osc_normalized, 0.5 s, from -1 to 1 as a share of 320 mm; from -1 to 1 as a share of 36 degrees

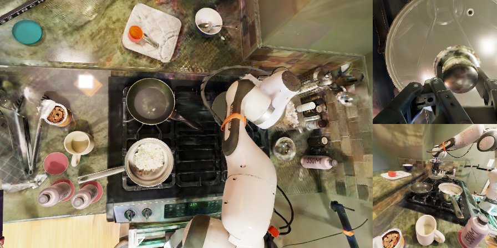R 631 -193 118, -2 1 -100, -100 8 2, 44. Camera 444 216 929, 13 -23 -96, -1 -97 23

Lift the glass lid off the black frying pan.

[-0.001, 0.002, -0.051, 0.000, 0.000, 0.000, 0.92]
